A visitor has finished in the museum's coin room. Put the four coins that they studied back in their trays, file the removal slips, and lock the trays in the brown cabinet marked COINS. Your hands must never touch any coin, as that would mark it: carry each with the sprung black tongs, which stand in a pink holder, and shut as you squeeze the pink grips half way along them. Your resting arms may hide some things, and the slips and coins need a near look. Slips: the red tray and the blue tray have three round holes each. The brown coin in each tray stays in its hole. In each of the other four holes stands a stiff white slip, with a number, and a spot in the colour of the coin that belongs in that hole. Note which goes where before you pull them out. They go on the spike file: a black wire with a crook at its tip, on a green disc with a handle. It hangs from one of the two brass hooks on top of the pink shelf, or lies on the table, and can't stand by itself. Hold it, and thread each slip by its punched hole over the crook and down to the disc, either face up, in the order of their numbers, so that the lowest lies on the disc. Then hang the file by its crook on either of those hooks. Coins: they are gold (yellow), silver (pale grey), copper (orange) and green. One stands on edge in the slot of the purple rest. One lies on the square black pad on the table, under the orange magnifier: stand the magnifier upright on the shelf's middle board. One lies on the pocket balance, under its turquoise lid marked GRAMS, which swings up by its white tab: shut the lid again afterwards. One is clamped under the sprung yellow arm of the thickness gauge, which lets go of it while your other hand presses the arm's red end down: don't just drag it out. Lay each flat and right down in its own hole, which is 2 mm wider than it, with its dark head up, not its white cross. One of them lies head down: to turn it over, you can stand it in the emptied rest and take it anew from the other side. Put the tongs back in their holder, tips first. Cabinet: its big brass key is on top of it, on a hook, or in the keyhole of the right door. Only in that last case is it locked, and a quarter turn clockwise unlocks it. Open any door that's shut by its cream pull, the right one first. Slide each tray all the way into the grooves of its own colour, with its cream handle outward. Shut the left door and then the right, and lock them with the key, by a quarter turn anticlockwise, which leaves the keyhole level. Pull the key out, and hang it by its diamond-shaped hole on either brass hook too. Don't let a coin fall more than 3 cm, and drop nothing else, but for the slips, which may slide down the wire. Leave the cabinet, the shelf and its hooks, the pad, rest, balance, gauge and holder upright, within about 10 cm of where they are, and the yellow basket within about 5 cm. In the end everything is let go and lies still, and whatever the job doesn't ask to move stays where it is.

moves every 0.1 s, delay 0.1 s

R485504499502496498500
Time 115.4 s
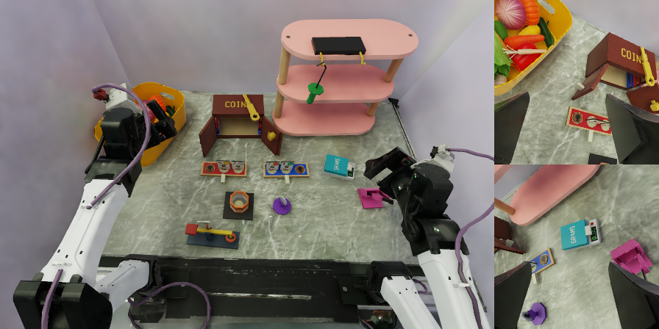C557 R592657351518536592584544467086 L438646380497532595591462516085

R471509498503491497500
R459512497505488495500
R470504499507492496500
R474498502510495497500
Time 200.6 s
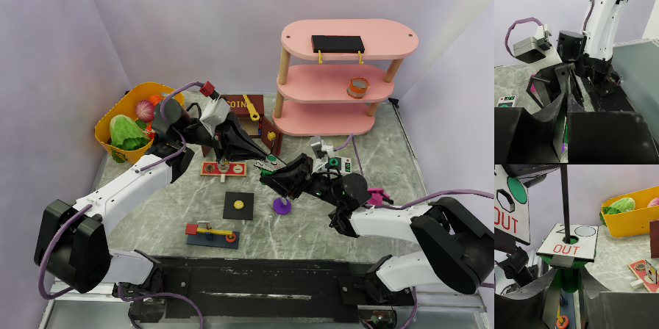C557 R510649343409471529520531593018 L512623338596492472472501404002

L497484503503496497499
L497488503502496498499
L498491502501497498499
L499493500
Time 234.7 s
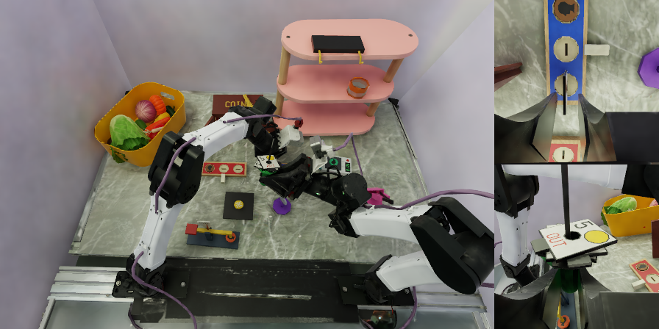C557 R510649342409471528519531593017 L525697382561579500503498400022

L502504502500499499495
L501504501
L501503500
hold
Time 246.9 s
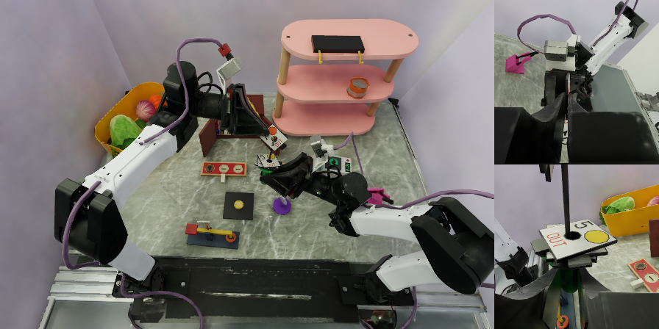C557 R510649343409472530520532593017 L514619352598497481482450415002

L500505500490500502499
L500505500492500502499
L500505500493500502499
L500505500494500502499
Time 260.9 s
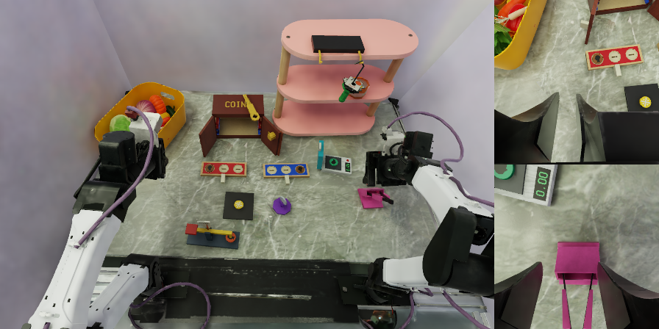C557 R602691364495581558600501507061 L444655358516550585599498483018

R505505486496499497500
R504506485495500498500
R503507484495500498500
R503505485496500498500
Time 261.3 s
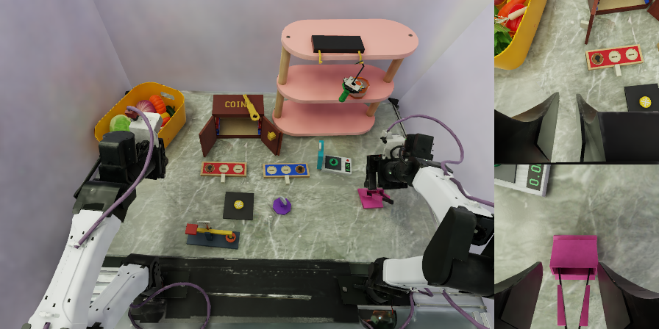C557 R603693362495583555600500508061 L444655358516550585599498483018

R503506484497500498500
R503503487497500498500
R503499491
R502495495
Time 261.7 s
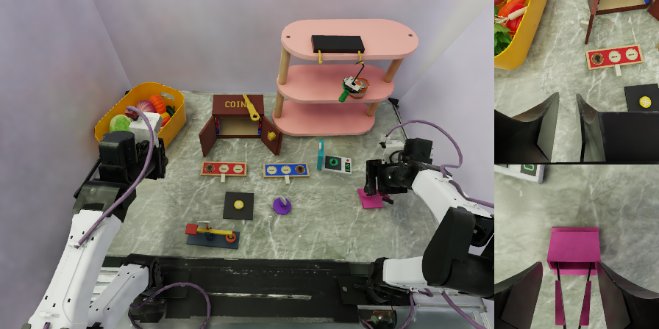C557 R603696359495585553600501508061 L444655358516550585599498483018

R502495495
R502495495
R501496495
R501498496
R500500497
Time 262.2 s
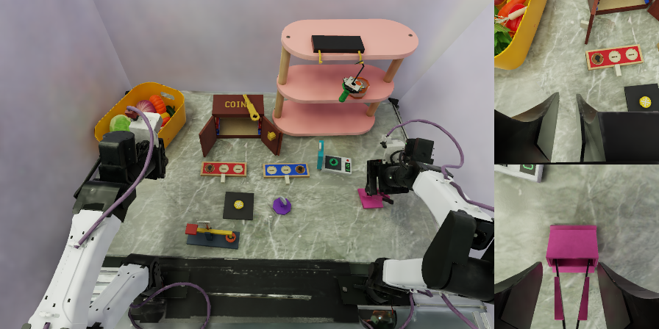C557 R604694358497584553600499508061 L444655358516550585599498483018

hold
hold
hold
hold
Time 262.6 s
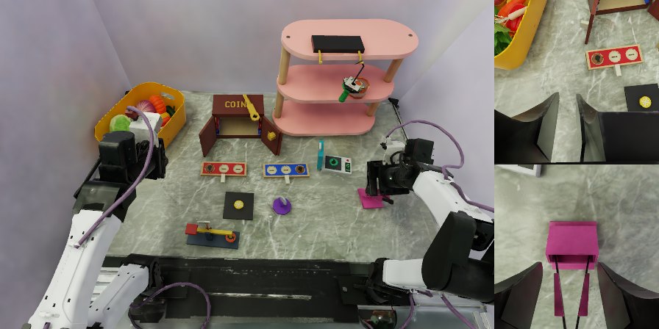C557 R604695357497585552600499508061 L444655358516550585599498483018

hold
R500499502
hold
R500499502
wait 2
R501503498501500500493
R502507494501500500493
R502509493502500500492
R502511491
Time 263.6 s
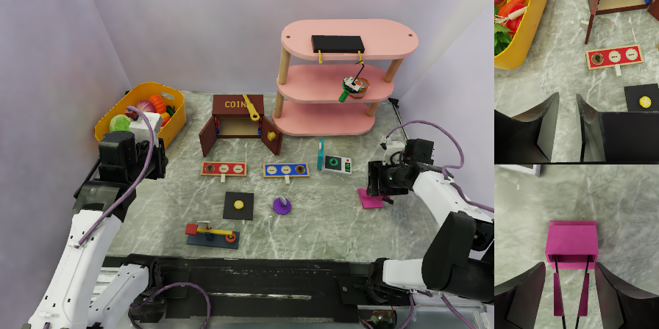C557 R604696356497586552600499508054 L444655358516550585599498483018

R501508494502500500495
R501506497
R500504499503500500495
R500503499
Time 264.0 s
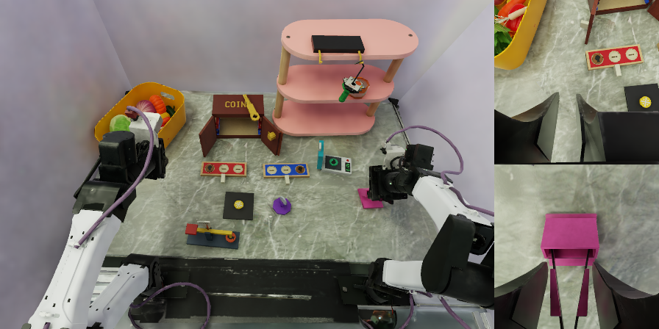C557 R604697355498585552600498507049 L444655358516550585599498483018

R500503498
R499504498
R499504498
R499504498
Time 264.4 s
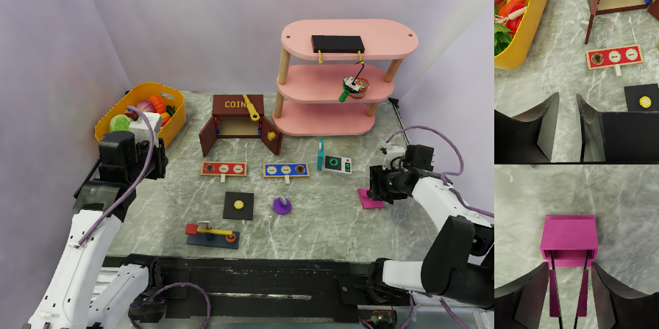C557 R604697355498585553600497507047 L444655358516550585599498483018

R499504497500500501487
R499503497500500501487
R499503497499500502491
R499503497
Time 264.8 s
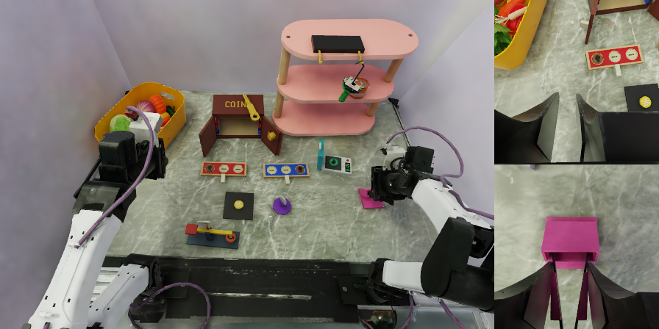C557 R604697355498584555600498507037 L444655358516550585599498483018

R499503497
R499503497
R500497495
R500492492
R500483488
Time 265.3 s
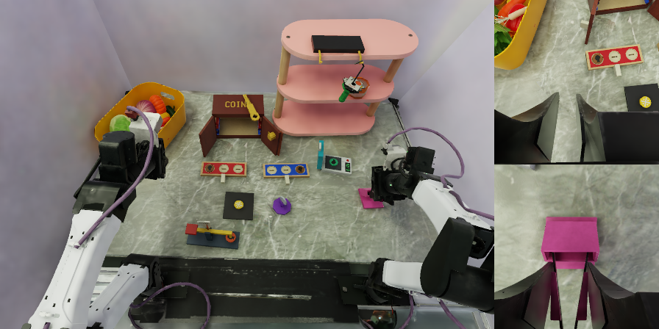C557 R605697355497584555600498507036 L444655358516550585599498483018

R500475484
R500467485
R501462486
R495449491498501501500
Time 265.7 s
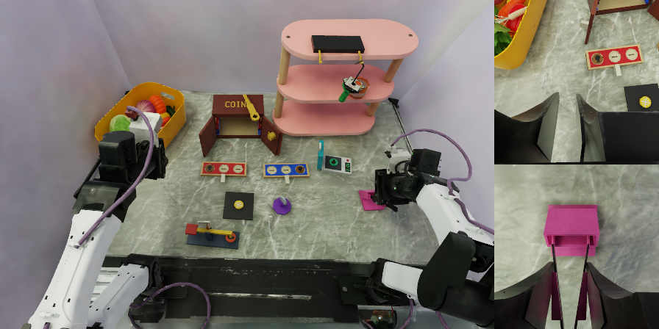C557 R605692349498585553600499506036 L444655358516550585599498483018

R489438493496502503500
R476434497492506506500
R465439496487511509500
R457455492481514512500
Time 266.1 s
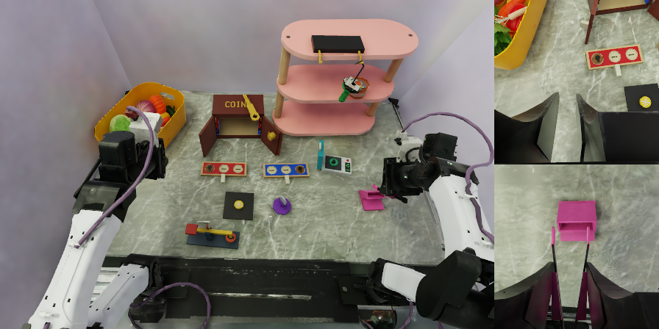C557 R600674350495585552600503505036 L444655358516550585599498483018

R457469490476518513500
R459479488475520512500
R459481489476521512500
R459482490478521511500
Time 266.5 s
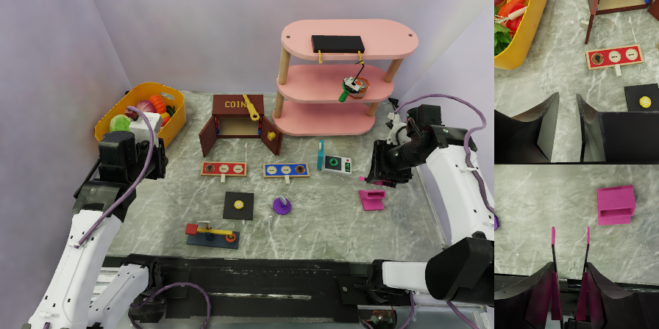C557 R587667350488593534598516491036 L444655358516550585599498483018

R459483492479521511500
R457485494479521511500
R455486495479520512500
R454487496479520513500
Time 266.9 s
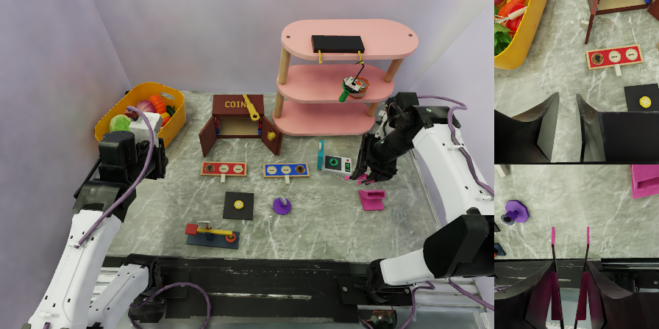C557 R576665349483597518593522471036 L444655358516550585599498483018

R453488496479519513500
R453489496479519513500
R452490496480519513500
R451492497480519514500
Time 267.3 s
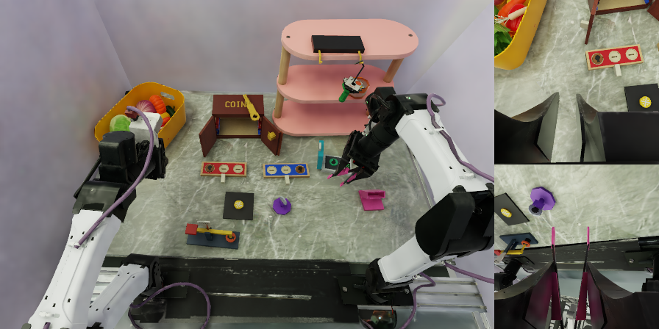C557 R563665350473596504584526453036 L444655358516550585599498483018

R450494497479519514500
R450500499479518514500
R449505500479518514500
R452514502482517513500
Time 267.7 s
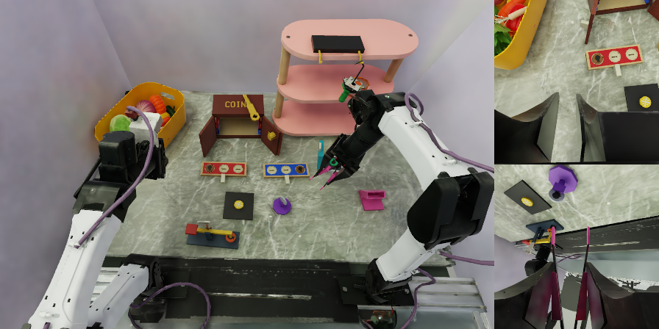C557 R551667349461591491572525435036 L444655358516550585599498483018

R456523502483515512500
R465523502486512510500
R472526504490510508500
R478527505493507506500
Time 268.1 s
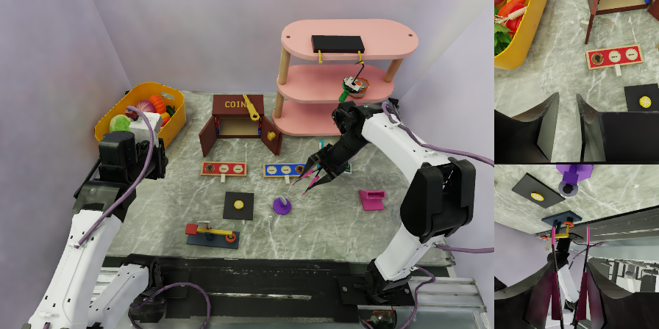C557 R542675349451586484561521424036 L444655358516550585599498483018

R483520504496505505500
R486520504497503504500
R488518503499502503500
R490518502
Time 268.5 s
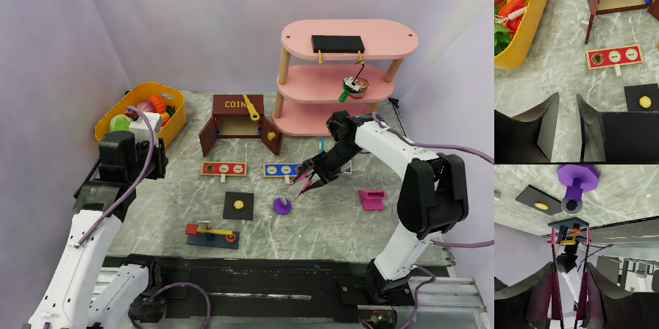C557 R540682350448584485558521421036 L444655358516550585599498483018

R491513501
R491511501
R492510500
R492510499
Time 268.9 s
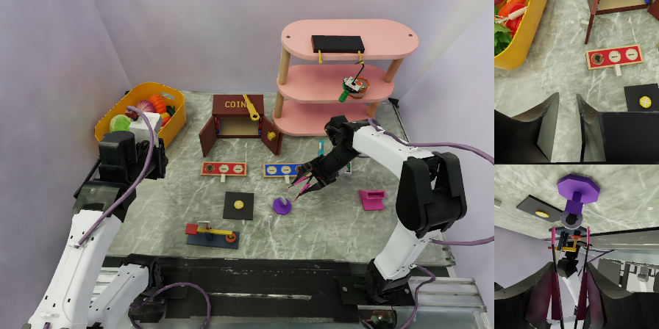C557 R539687350448584486557522421036 L444655358516550585599498483018

R492510498497500501500
R492509498497500501500
R492509498497500501500
R493509497497499501500
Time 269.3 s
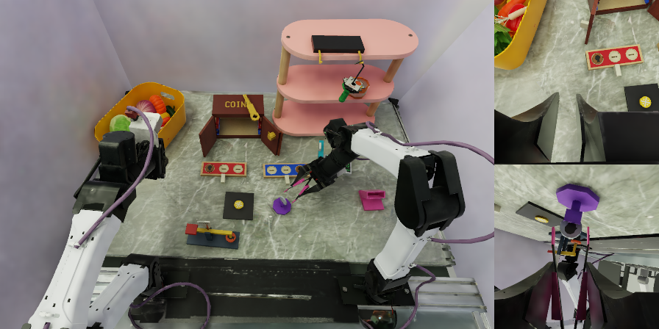C557 R539690350448584486557522421036 L444655358516550585599498483018

R493506497497499501500
R493503497497499501500
R493501497
R493500497497500501500
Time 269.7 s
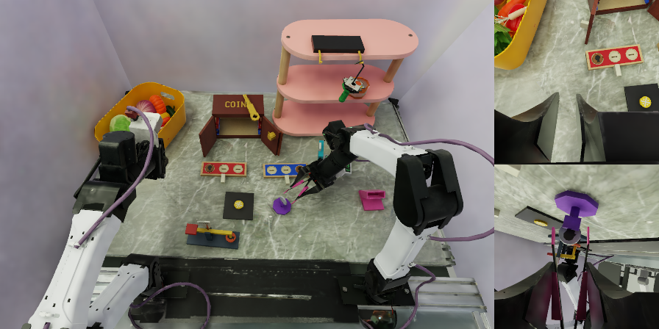C557 R539691350448584485557522421036 L444655358516550585599498483018

R493500497497500501500
R493500496497500501500
R494500497497499501500
R496499498
R498499500
